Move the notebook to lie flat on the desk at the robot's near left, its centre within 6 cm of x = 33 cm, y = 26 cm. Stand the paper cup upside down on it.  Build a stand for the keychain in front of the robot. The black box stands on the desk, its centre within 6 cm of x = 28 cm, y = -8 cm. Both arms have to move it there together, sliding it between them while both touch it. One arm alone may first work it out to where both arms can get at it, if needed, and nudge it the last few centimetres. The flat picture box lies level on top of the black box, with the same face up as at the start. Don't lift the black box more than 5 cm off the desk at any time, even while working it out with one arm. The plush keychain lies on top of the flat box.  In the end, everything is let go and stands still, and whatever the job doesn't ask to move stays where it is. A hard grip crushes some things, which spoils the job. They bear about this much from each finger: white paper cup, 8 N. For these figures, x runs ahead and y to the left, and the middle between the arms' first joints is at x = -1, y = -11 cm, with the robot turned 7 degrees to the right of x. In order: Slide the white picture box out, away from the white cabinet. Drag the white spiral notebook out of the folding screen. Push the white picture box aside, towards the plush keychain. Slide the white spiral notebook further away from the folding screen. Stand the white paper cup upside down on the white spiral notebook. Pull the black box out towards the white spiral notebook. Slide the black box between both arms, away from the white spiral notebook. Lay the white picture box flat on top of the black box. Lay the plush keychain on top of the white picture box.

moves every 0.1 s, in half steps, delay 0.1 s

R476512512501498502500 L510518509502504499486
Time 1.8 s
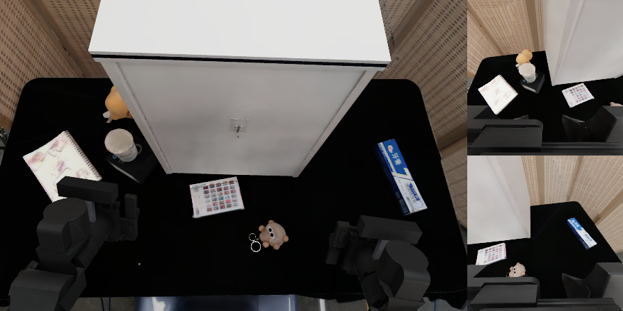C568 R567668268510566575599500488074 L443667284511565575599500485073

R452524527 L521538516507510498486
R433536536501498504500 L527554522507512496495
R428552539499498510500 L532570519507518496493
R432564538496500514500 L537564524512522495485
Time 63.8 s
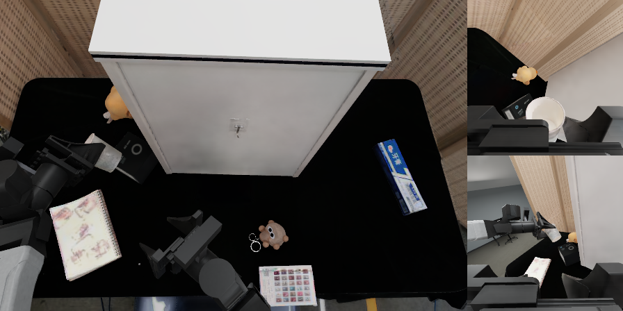C568 R460663271421508561560533573074 L423665316518538591563425518066

R458468512498498547500 L502452451479486447500
R458466510500498548500 L502452451478484449500
R456462509500500548500 L502452451478484449500
R454456509500500549500 L500452451479484447500
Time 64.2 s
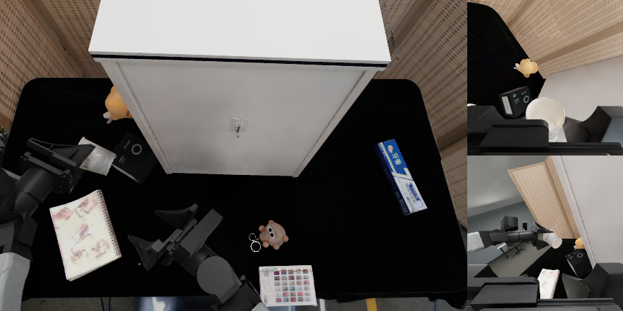C568 R455661274421495561553544572074 L422661312519542589545416530066

R456450511501500550500 L500452451481484447500
R455440515503500552500 L501452449481484447500
R457432516505500553500 L503448449481482447500
R457432516505502553500 L503444447481482447500
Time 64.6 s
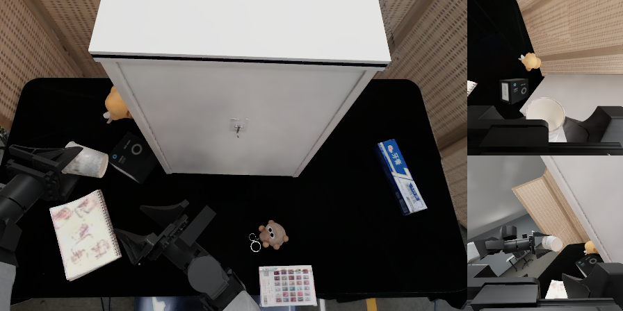C568 R446658278424478562542555572074 L421656307521546586518412543066

R457434514503502552500 L503442447481482447500
R456434518501502552500 L502440443481482447500
R454436519501500550500 L501440442481482447500
R450434524501500550500 L500436436481482447500
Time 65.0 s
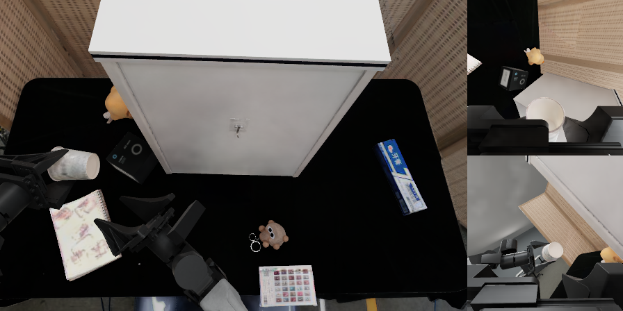C568 R438650281431462562530563572074 L419648302523549584492415551066

R447434528500500549500 L501432432481482447500
R464452518499500535500 L506448444485488461500
R484474504498500522500 L513466458491494473500
R501490496497500512500 L516482471494500484500
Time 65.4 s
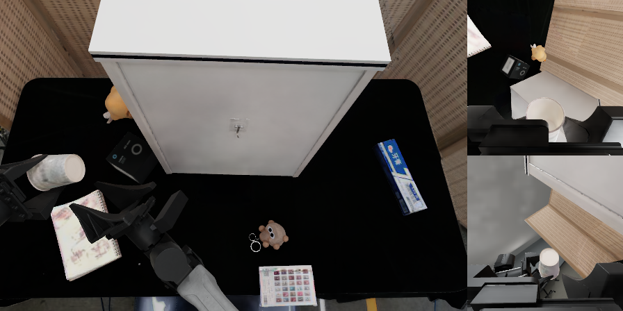C568 R431642285439450562519566573074 L417641296524550583473421555066

R503496497498500508500 L514490479497500489500
R501500496498500506500 L509488482500500494500
R499500496 L508486484
R499502496 L506488485
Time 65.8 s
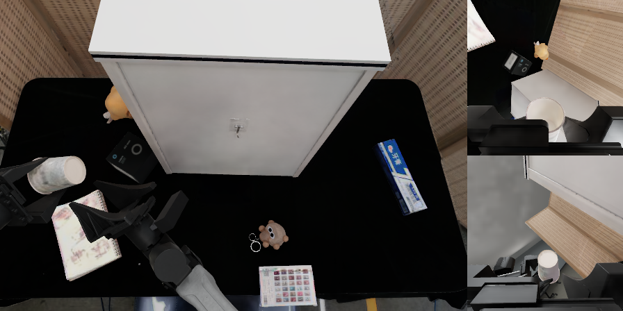C568 R432641286441448562518567572074 L418641295526551582470423557067

R497504495 L505492489
R497508497 L502498494
R496510499 L500504500
R498510501 L498506501
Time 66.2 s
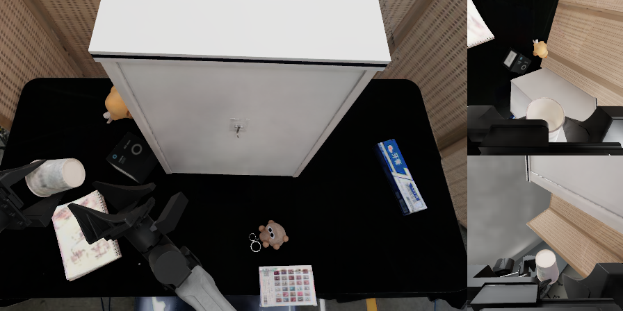C568 R431640285442447562516567572074 L419639293526549583470423556067

R499508502 L498506501
R499506502 L498508501
R500504500 L499506502
R499504502 L499506502
R500504500 L499506502
R500504500 L499506502
R500504500 L499506502
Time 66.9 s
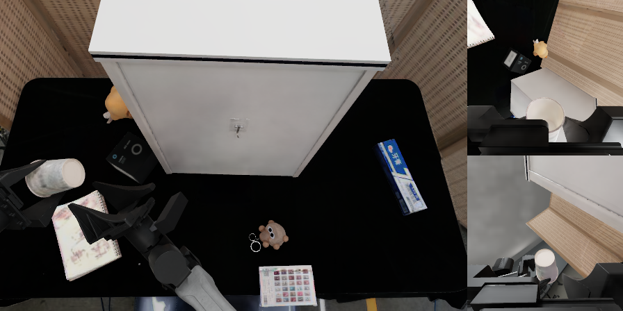C568 R431641285442447562516567572074 L419639293526550583469423556067

R500504500 L499504502
hold
hold
hold
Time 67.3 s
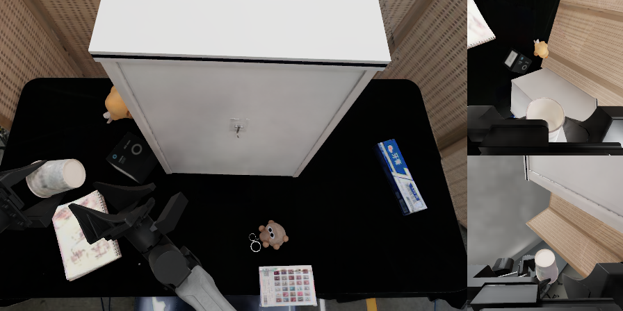C568 R431641285442448562516567572074 L419639293527550583469423556067

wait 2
R488488515501504496500
R476476529504508493500
R467464539506510491500
R467458541506510491500
